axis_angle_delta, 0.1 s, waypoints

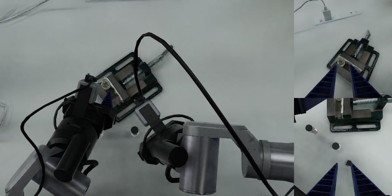R 349 -4 59, 33 30 -90, 57 -82 -7, 32. L 467 116 81, 78 -29 -55, -36 -93 -1, 32. Camera 189 20 1012, 26 -1 -96, -5 -100 0

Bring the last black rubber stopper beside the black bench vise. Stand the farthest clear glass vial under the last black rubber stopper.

right position: 0.2 -0.5 0.0; rotation: -0.60 0.71 -0.36 9.0; gripper: 3.2
left position: 0.6 0.3 0.0; rotation: -0.09 0.09 0.99 4.9; gripper: 3.2
